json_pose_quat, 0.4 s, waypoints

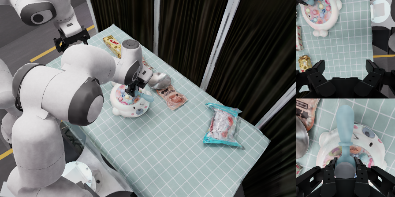R 492 44 92, 0 0 -100, -91 -42 1, 34. L 330 249 313, 2 2 -100, -100 2 -2, 85. Camera 166 -527 1068, 31 43 -85, 81 -58 0
{"right": {"position": [0.492, 0.044, 0.092], "rotation": [0.003, 0.842, -0.539, -0.001], "gripper": 0.034}, "left": {"position": [0.330, 0.249, 0.313], "rotation": [0.012, -0.701, 0.713, 0.001], "gripper": 0.085}}

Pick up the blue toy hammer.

{"right": {"position": [0.489, 0.008, 0.128], "rotation": [0.001, 0.842, -0.540, -0.001], "gripper": 0.000}}
